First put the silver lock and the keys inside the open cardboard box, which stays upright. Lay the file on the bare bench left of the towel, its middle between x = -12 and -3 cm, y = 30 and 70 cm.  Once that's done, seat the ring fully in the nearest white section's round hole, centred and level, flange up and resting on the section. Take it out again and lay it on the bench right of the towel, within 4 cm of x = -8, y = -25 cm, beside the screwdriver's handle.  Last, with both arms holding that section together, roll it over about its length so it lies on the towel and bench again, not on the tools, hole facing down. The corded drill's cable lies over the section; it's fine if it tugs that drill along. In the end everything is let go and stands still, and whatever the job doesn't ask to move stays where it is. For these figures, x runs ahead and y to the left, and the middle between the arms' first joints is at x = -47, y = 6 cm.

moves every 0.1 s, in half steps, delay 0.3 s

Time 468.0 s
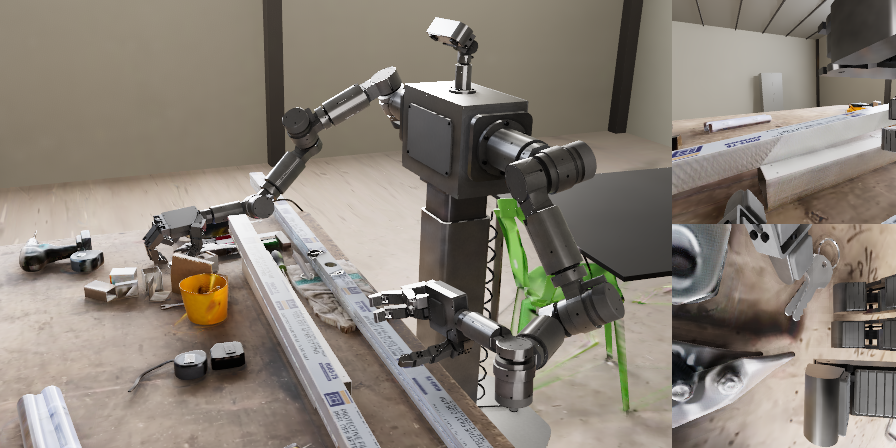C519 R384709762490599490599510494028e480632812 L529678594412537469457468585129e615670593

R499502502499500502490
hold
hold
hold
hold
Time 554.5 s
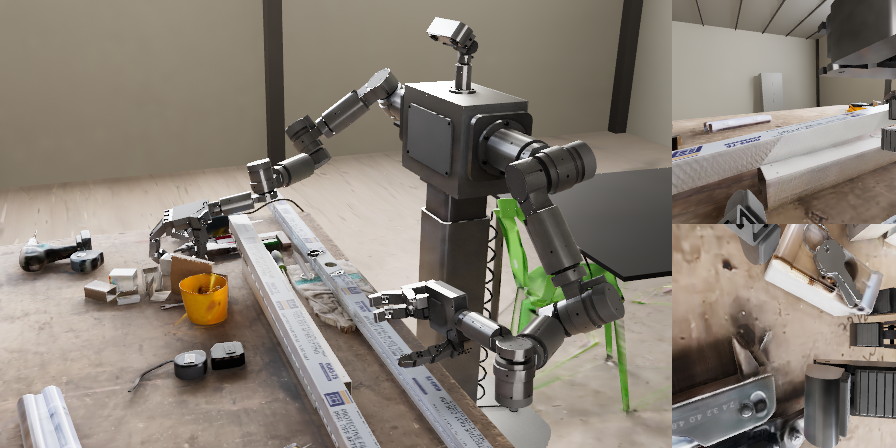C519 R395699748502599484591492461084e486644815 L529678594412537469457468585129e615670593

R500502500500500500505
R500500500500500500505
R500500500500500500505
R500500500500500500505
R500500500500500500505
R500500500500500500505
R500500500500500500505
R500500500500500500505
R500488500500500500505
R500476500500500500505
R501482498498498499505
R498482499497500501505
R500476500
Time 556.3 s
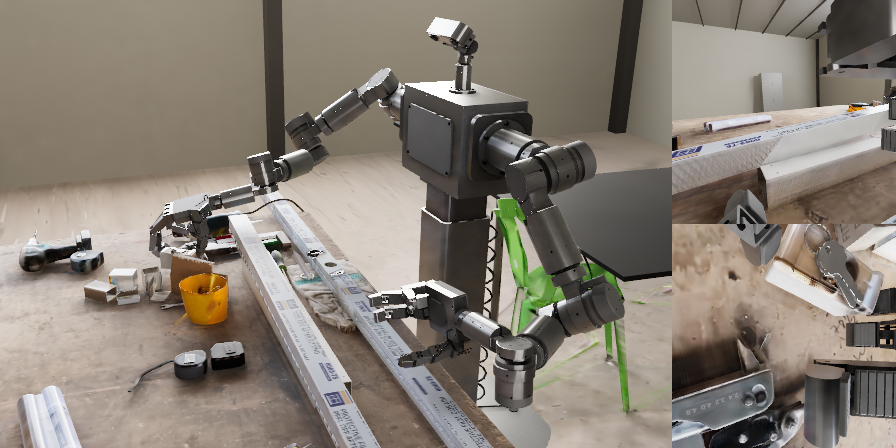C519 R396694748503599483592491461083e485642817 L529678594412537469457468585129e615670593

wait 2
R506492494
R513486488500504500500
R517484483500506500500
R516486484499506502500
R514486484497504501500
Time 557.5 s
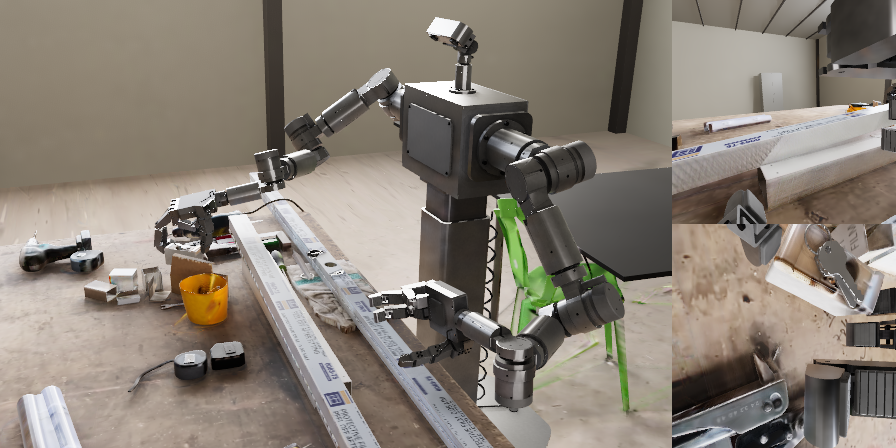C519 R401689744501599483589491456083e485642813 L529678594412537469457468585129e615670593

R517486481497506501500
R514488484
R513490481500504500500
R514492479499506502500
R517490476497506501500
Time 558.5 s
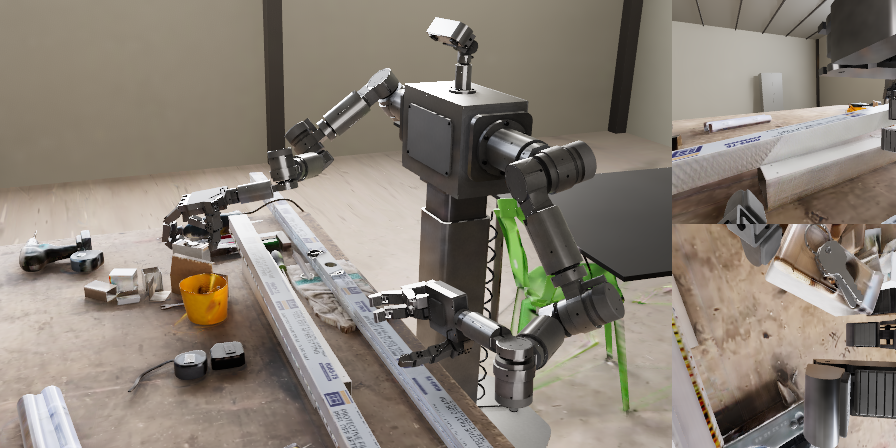C519 R408683734498598481585491448083e488643802 L529678594412537469457468585129e615670593

R511498481500504500500
R508498482
R508498482499504502500
R508498484
R507498486497502501500
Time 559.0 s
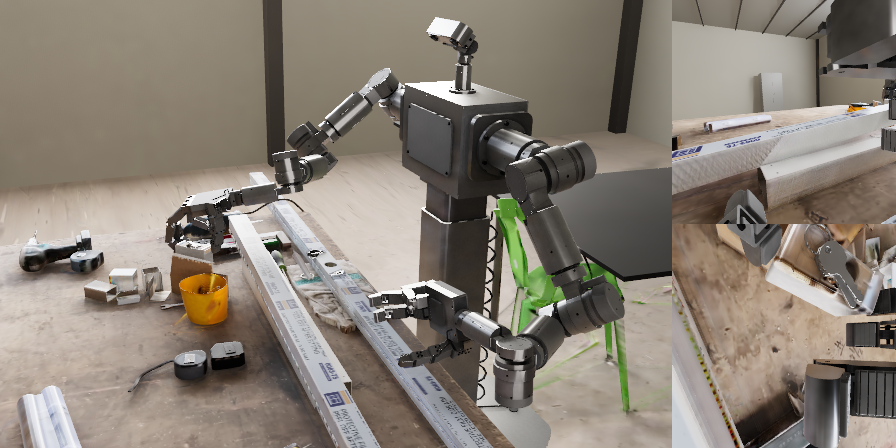C519 R411683729497598480582491444083e490642795 L529678594412537469457468585129e615670593

R505498487
R503500491500502500500
R505500491
R505498491500502500500
R503498491
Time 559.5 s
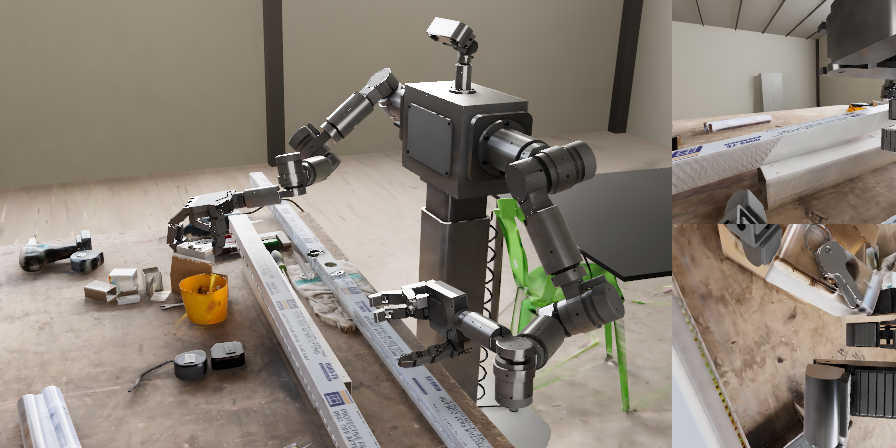C519 R413682725495598479581491442083e492642789 L529678594412537469457468585129e615670593

R503498491
R505500493499502502500
R504500495
R502498494
R502500494
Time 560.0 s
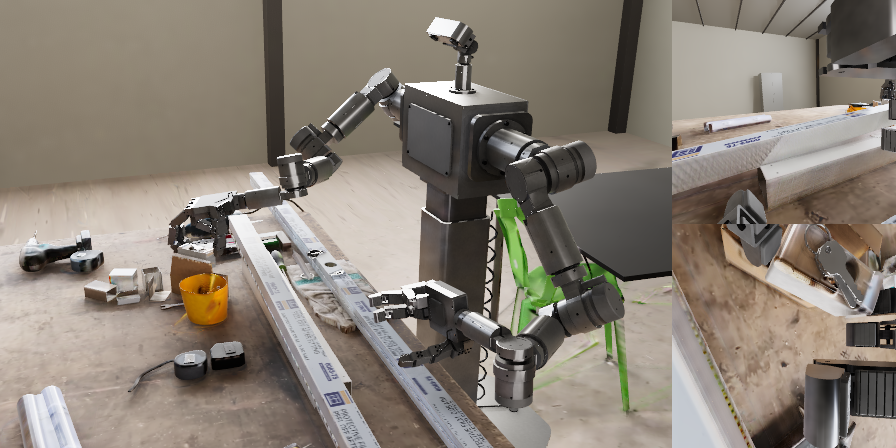C519 R414682723495598479580492441083e494641786 L529678594412537469457468585129e615670593

R502500494500502500500
R501500496
R502498494
R502498494
R502498494498502499500
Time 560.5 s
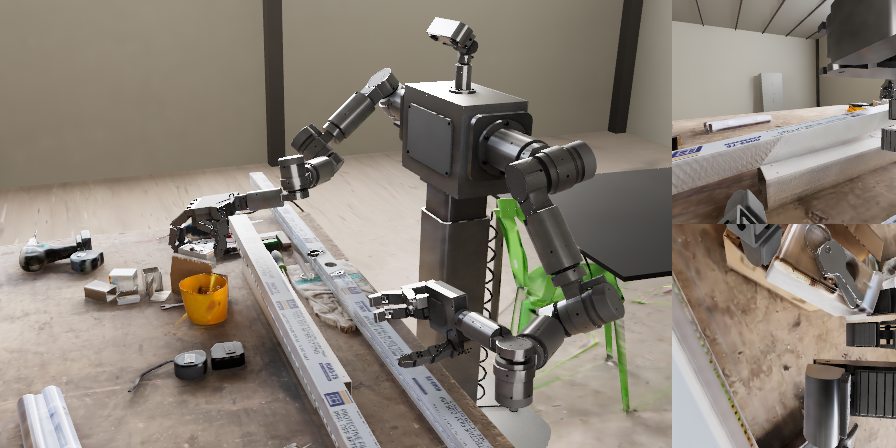C519 R415682722494598479579492440083e495641784 L529678594412537469457468585129e615670593

R501500496
R503500497
R503498497
R502498494
R501500496
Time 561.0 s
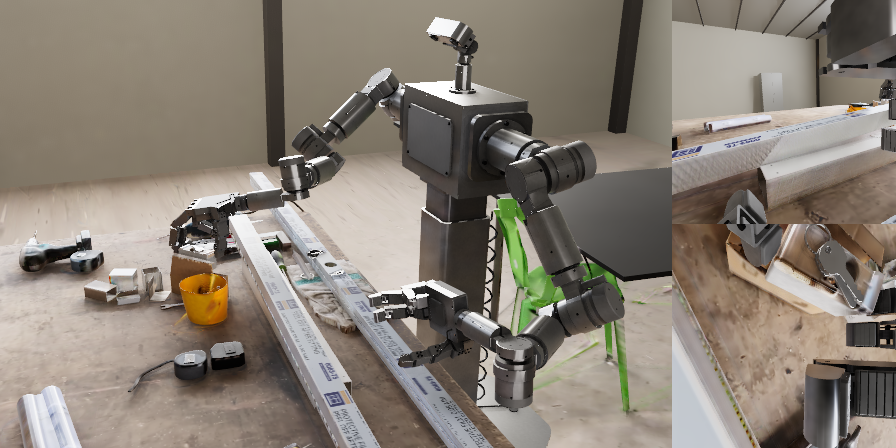C519 R415682720494597478579491439083e496640782 L529678594412537469457468585129e615670593

hold
hold
hold
hold
R495504496
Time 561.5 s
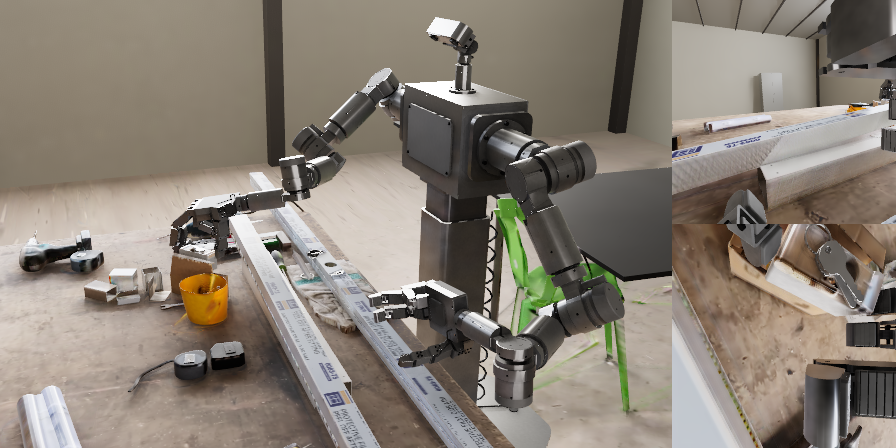C519 R416682720494597478579491439083e496640781 L529678594412537469457468585129e615670593

R491506495497500501500
R493506495
R493504495499500502500
R496506494
R498506495
R497506497499500502500
R497504497
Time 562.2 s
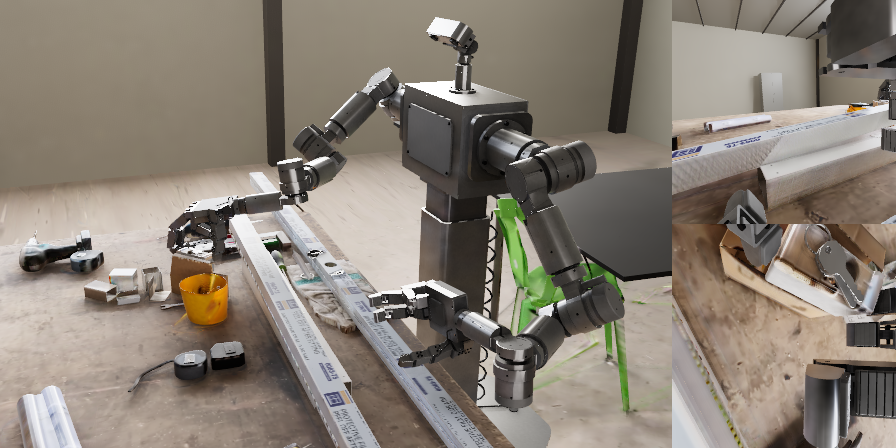C519 R414684719493597477579491439083e497639780 L529678594412537469457468585129e615670593

R497504497
R499506497
R501504498
R500504500
R500504500
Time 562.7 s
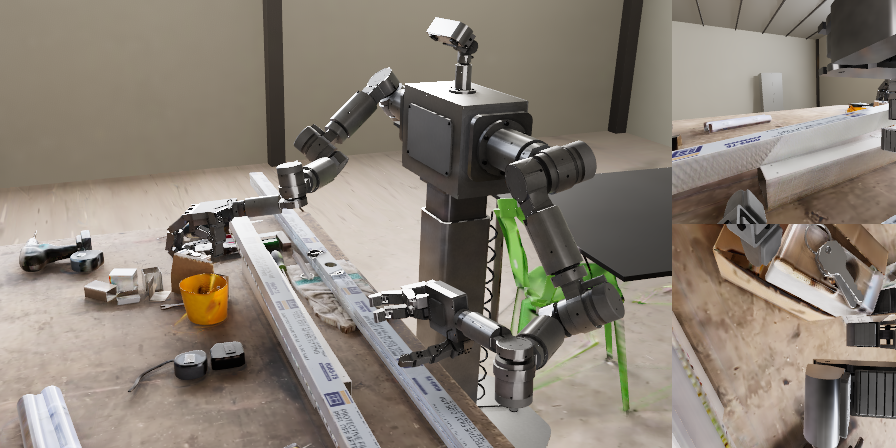C519 R413685718492597477579492439083e498638778 L529678594412537469457468585129e615670593

R501506498
R501504498
R500504500
R499506502
R500506500
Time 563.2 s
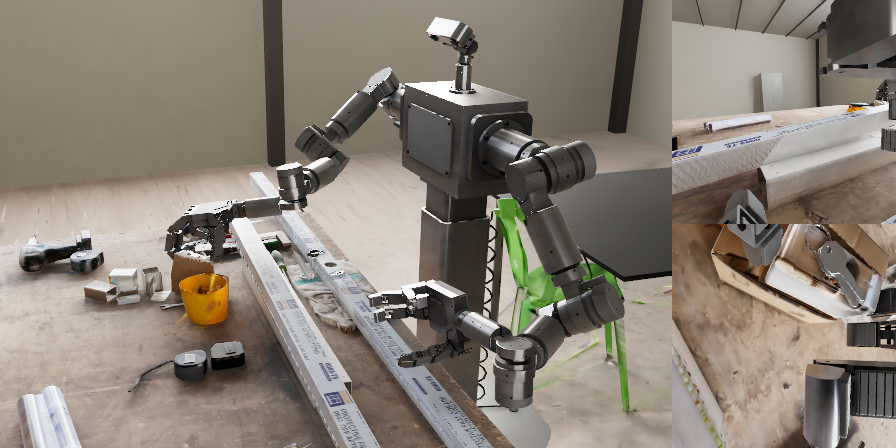C519 R413685717492597476579492439082e498638777 L529678594412537469457468585129e615670593

R500506500
R500504500
R500504500
hold
hold
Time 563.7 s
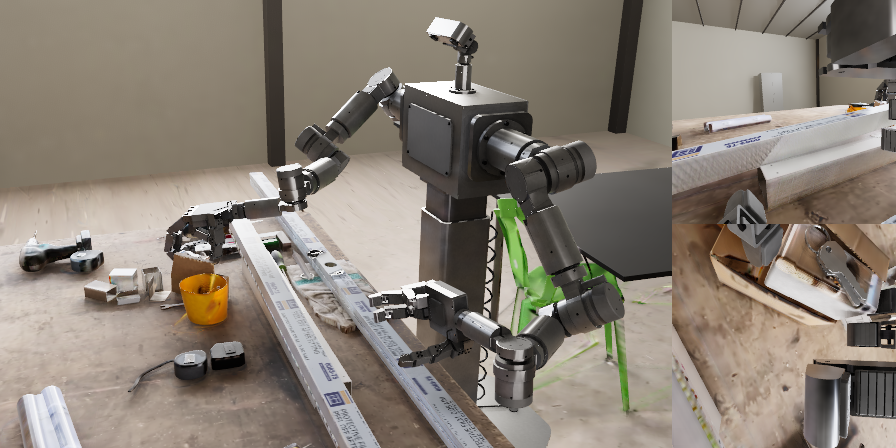C519 R413686716491597475579492439082e499637776 L529678594412537469457468585129e615670593

hold
hold
R499496502
R501492503
R500490500
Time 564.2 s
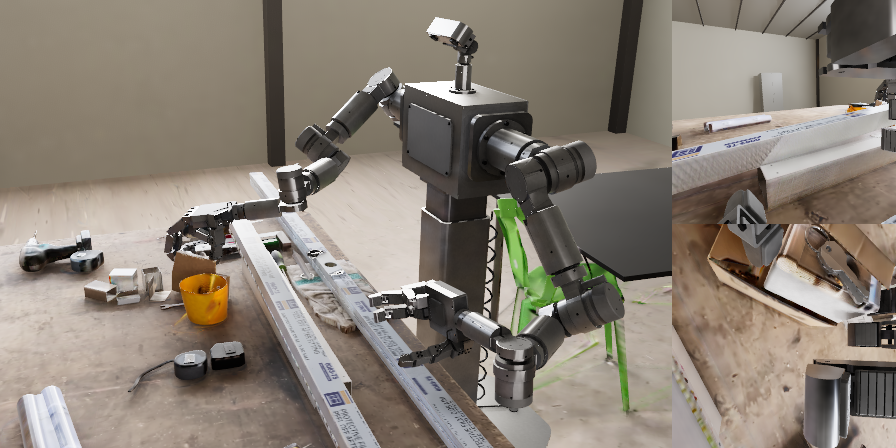C519 R413686716491597476579492439082e499637776 L529678594412537469457468585129e615670593

R500490500
R500494500
hold
hold
hold
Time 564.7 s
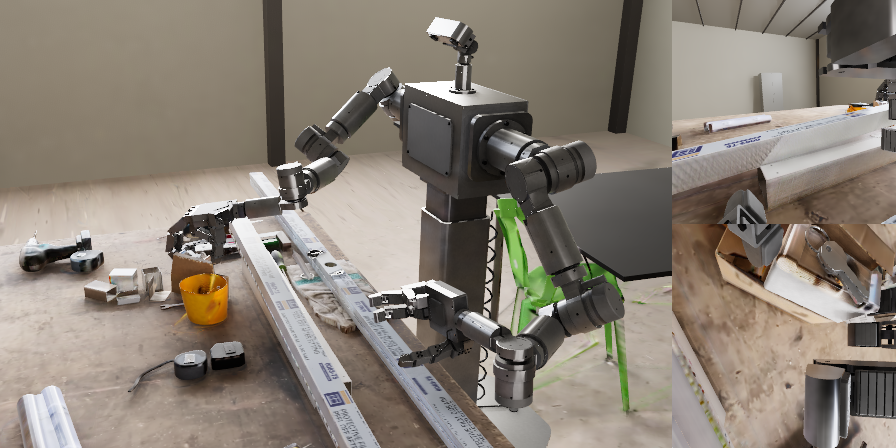C519 R414686717493597476579491439082e498638777 L529678594412537469457468585129e615670593

hold
R500496500
R500492500497500501500
R500496500492500504500
R501500498488502504500
R501502498492502504500
R501502498492500504500
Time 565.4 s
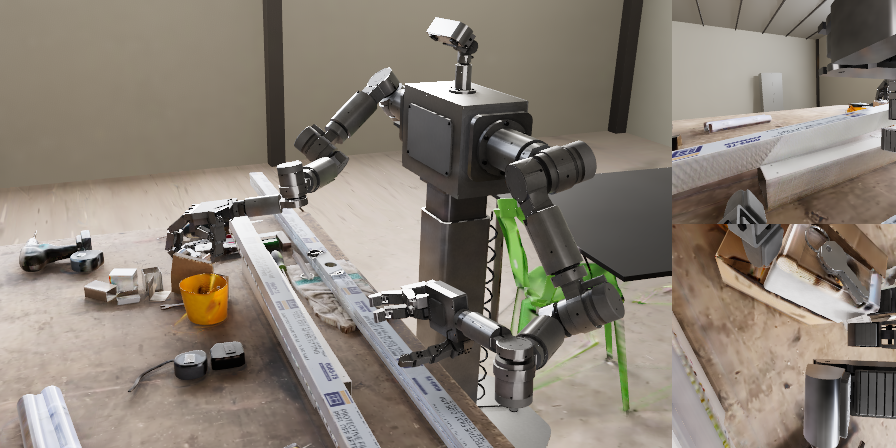C519 R413684717491596474579491439082e498638778 L529678594412537469457468585129e615670593

R501500496488500504500
R501500498490500503500
R501502498495500502500
R501502496493500502500
R501502498493500502500
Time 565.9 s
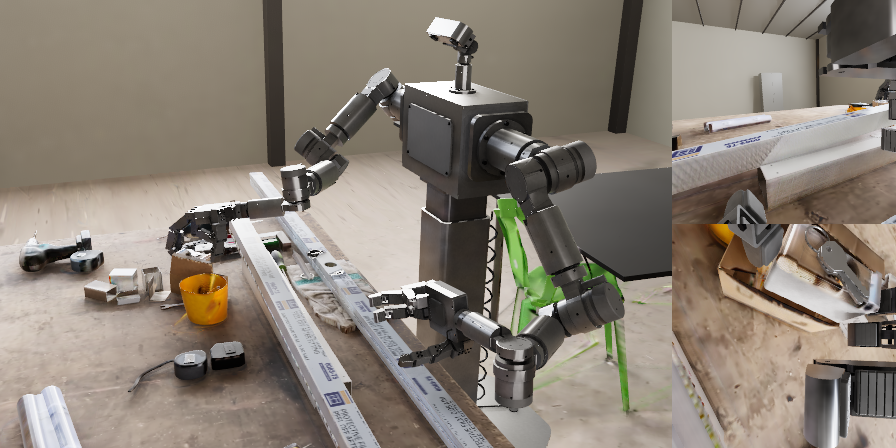C519 R414685716488593465579487440082e498641780 L529678594412537469457468585129e615670593

R501502498493500502500
R499502497490502503500
R499502496493502502500
hold
hold
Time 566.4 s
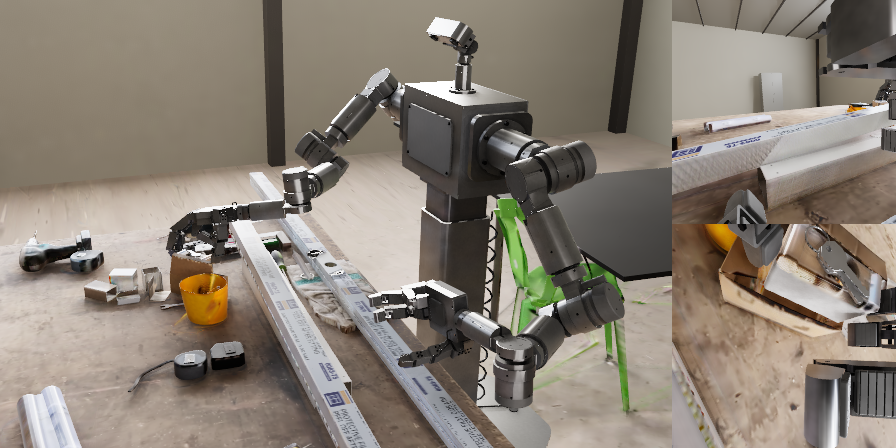C519 R414685715486590459579485440082e498643781 L529678594412537469457468585129e615670593

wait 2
R499500496
R498502493
R500506494
R501508498
R500504500
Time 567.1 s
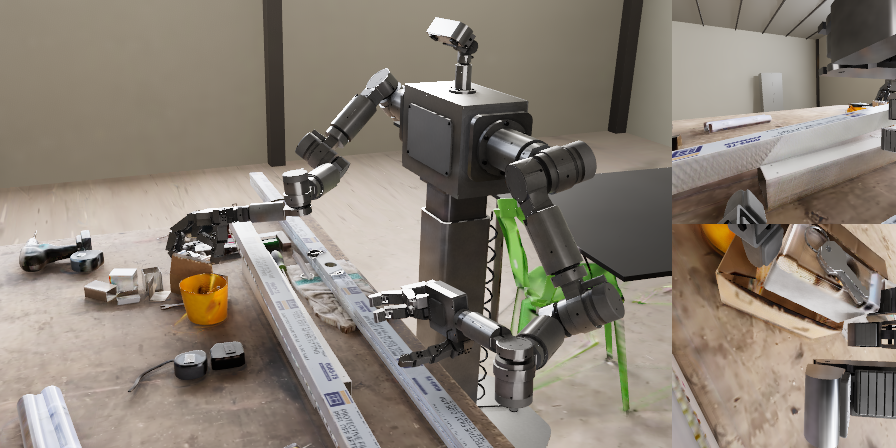C519 R414686715485590458578485440082e499643781 L529678594412537469457468585129e615670593

R500504500
R500506500
R500506500
R499506497502500501500
R501506498504500501500
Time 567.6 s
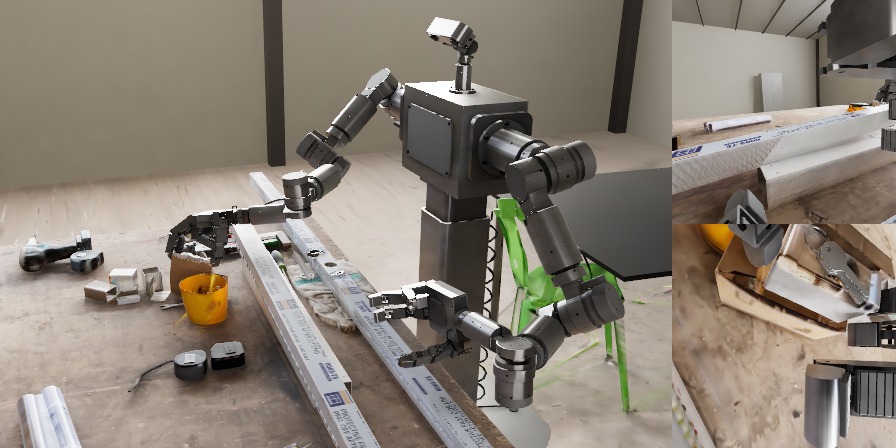C519 R413687715485590458578485440082e500642779 L529678594412537469457468585129e615670593

R501504498504498501500
hold
R501504498502500501500
R501504498504500501500
R501504498
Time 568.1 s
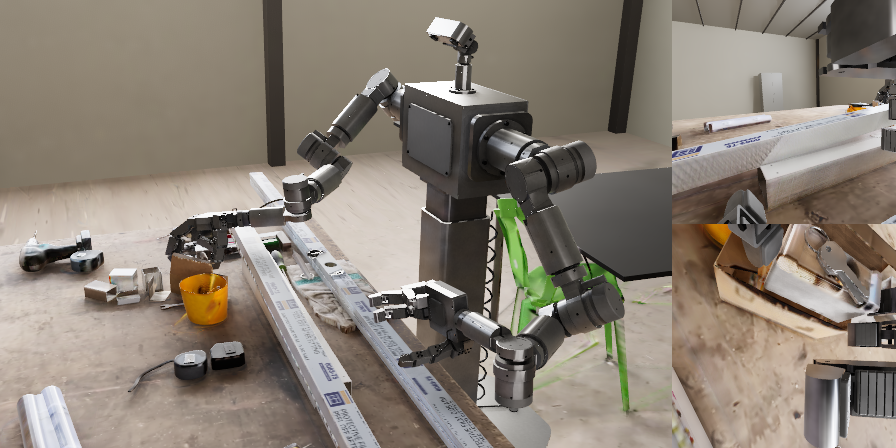C519 R413689714485590459579486440082e500642778 L529678594412537469457468585129e615670593

R501504498504498501500
R501504498506498502500
R499504497506500502500
R499502497504500499500
R501502498506498500500
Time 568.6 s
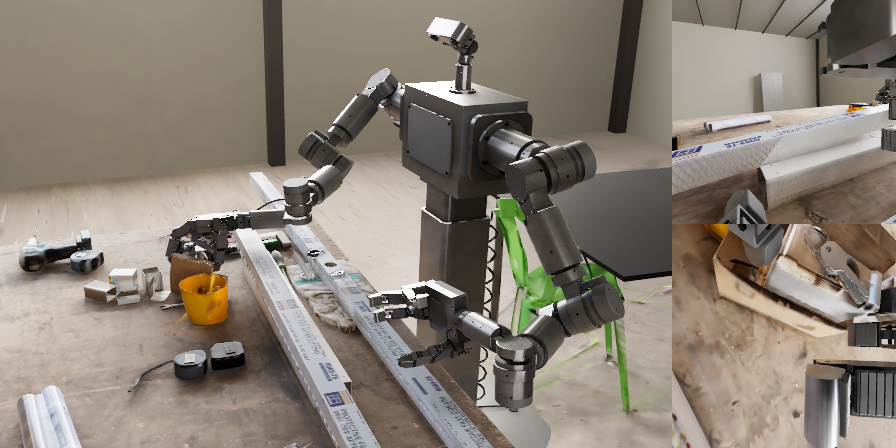C519 R413690714484591462579489440082e501641776 L529678594412537469457468585129e615670593

R498504499506498500500
R499502497
hold
hold
hold
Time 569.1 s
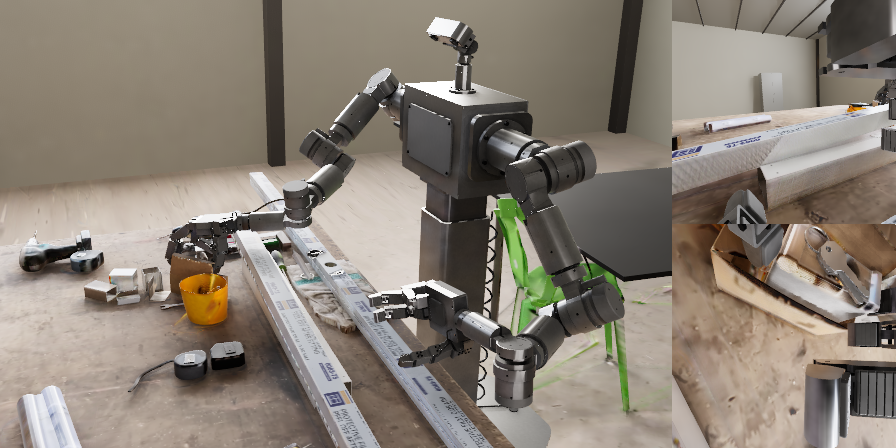C519 R413691714484593467580493440082e503639773 L529678594412537469457468585129e615670593

hold
R501502498504500501500
R501504498506500502500
R503502497506498500500
R503504499506498500500
R501506498506498500500
R501504498506498500500
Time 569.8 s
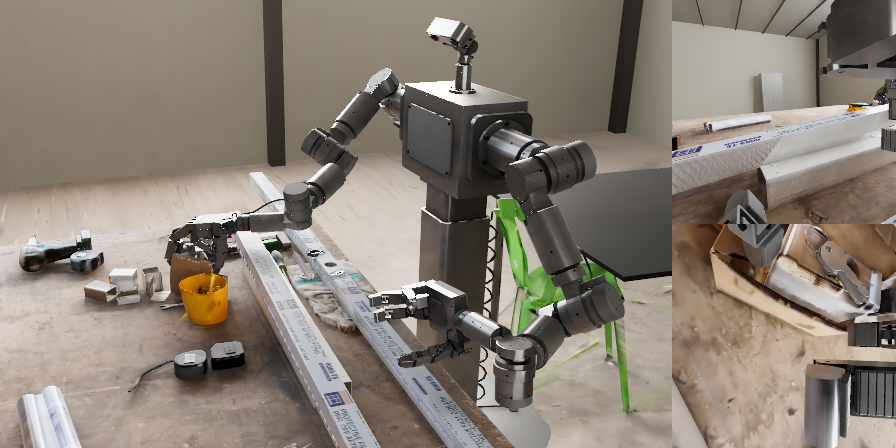C519 R413691713484594469580494440082e504636770 L529678594412537469457468585129e615670593

hold
hold
R502504501
hold
hold
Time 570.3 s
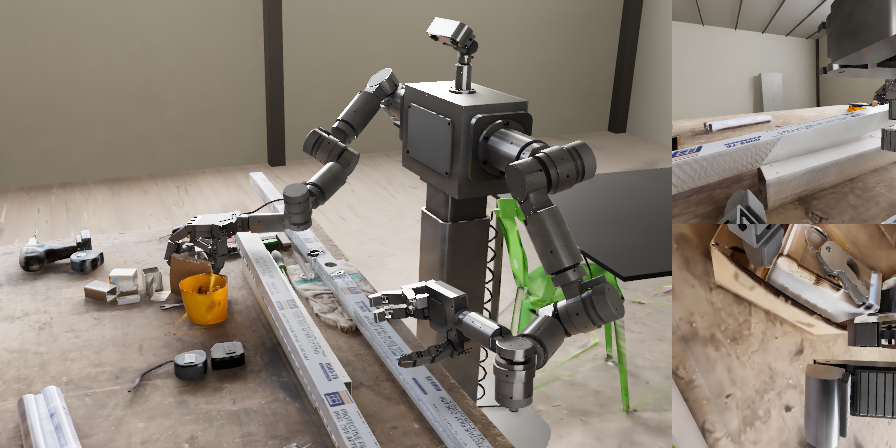C519 R413691713484595473581497441082e505635767 L529678594412537469457468585129e615670593

hold
hold
hold
R500502500500500500529
R500502500500500500529
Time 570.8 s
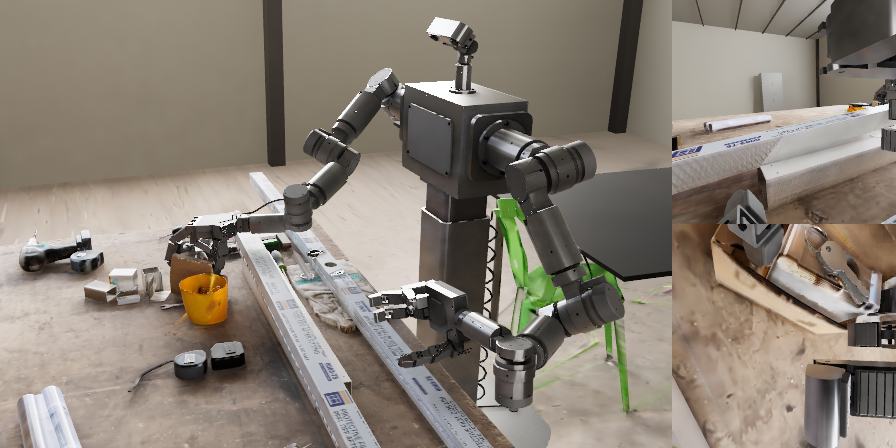C519 R413692713484595473581497441082e506634767 L529678594412537469457468585129e615670593

R500502500502502501510
hold
R503490503
R504480508
R502480507
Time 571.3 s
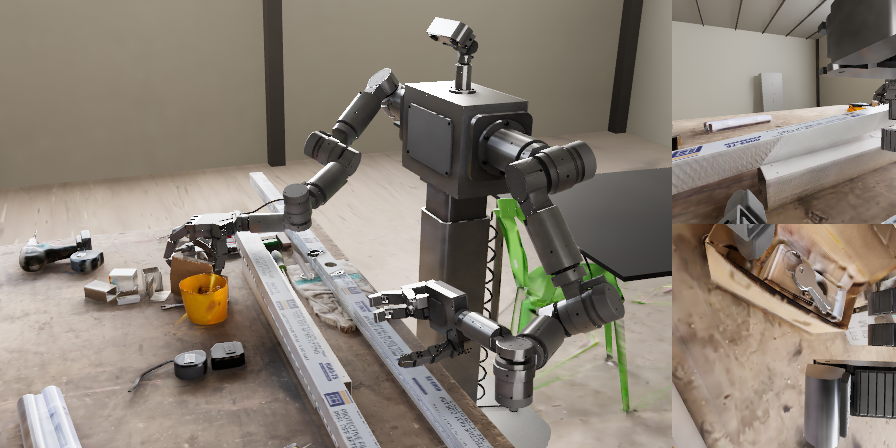C519 R413691713483595473581498441103e506633766 L529678594412537469457468585129e615670593

R504474508e447546579
R514474503e430592615
R518480498e412632649
R518484491501494498500e408652661
R514488484499492497500e413666664
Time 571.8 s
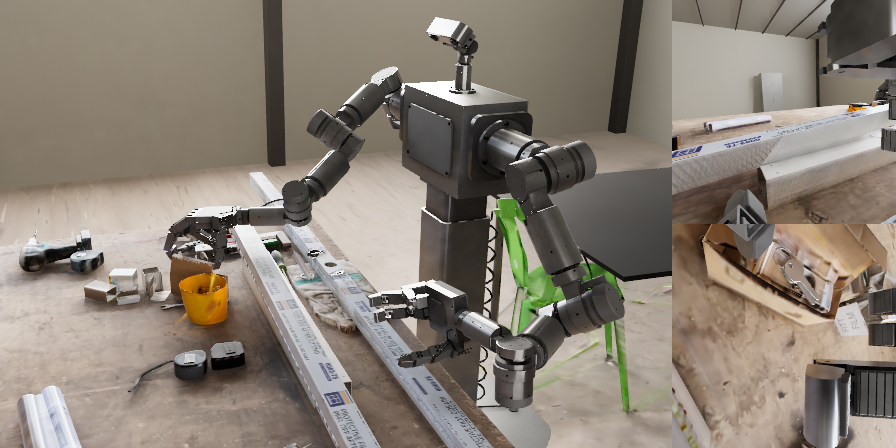C519 R413686716482594473580498439103e507620760 L529678594412537469457468585129e615670593

R512490472496490499500e424678664
R507488467494490500500e437688662
R502486463491490501500e451694657
R495480465489492502500e469696648
R493482472491494501500e488694636
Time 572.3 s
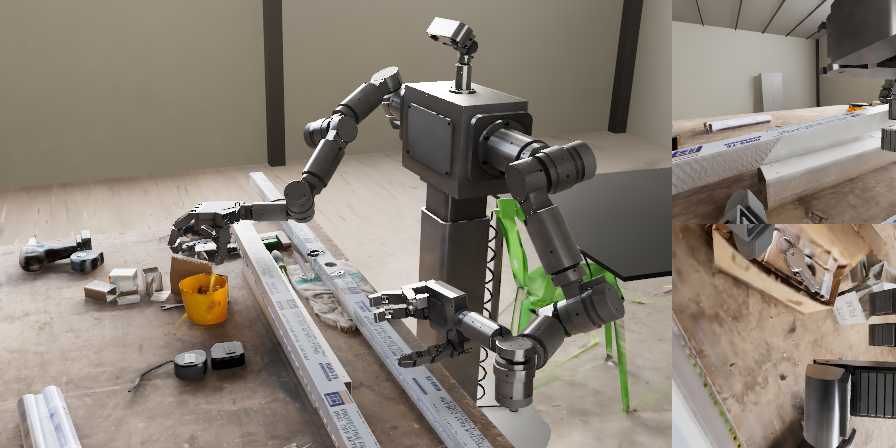C519 R415685720482596477579500438104e502613760 L529678594412537469457468585129e615670593

R496496486e506692623
R501502490e513694619
R502500488e514694617
R500500489e514694617
R500500489e514694617
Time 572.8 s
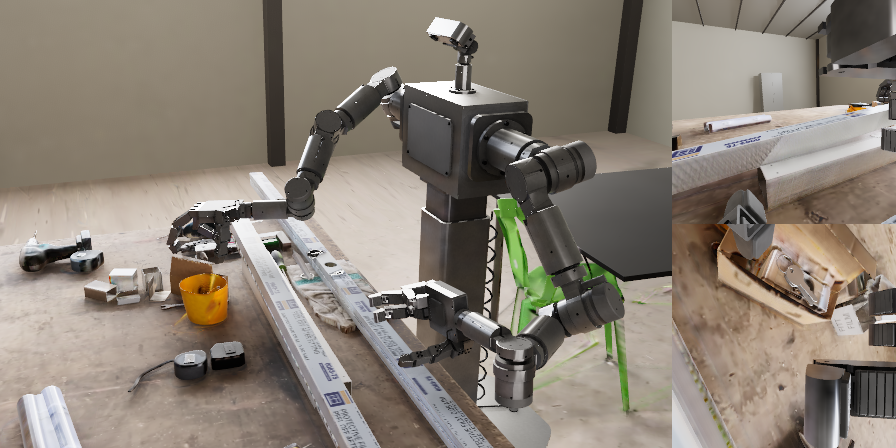C519 R415683717483595473580498441104e495613764 L529678594412537469457468585129e615670593

R501500492e514692617
R501500496e515692615
Re514690617
Re515690615
Re517692616
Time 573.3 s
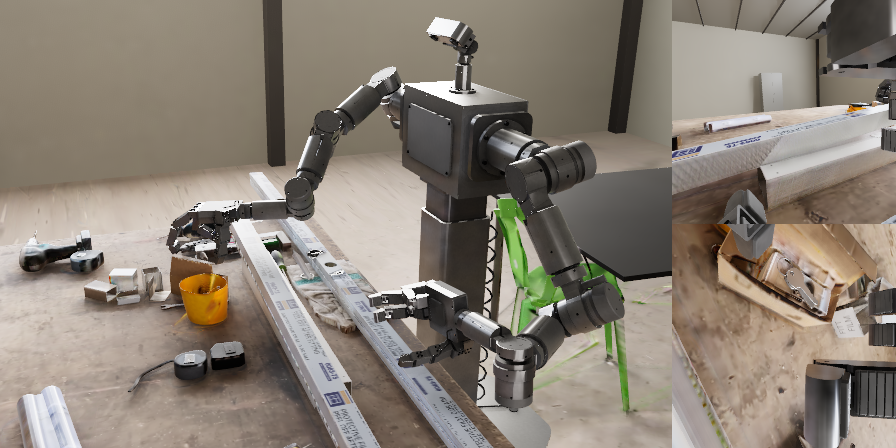C519 R415683716483595473581497441104e495614764 L529678594412537469457468585129e615670593

Re517690616
Re517690616
R500488500
R501476503
R501472504
R499472504e506466494
R499470504e512464489
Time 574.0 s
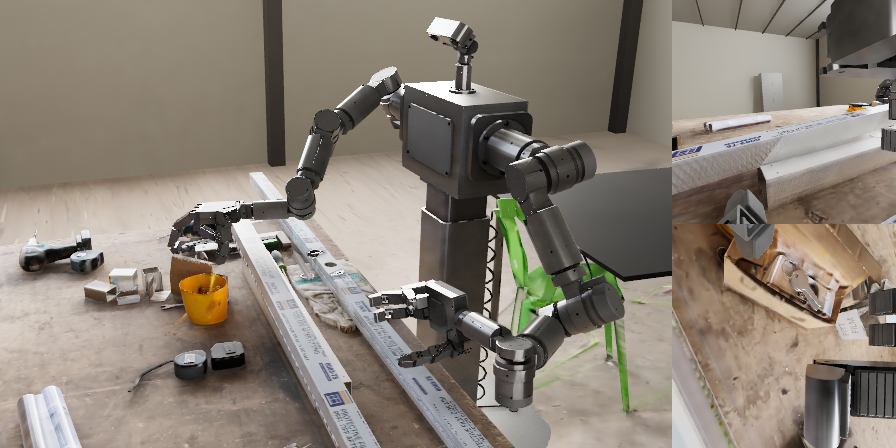C519 R416683716484595472581497442104e494612765 L529678594412537469457468585129e615670593

R501470504
R501470504
R502476501
R496476505499500502496e511474493
R495474507e511470493
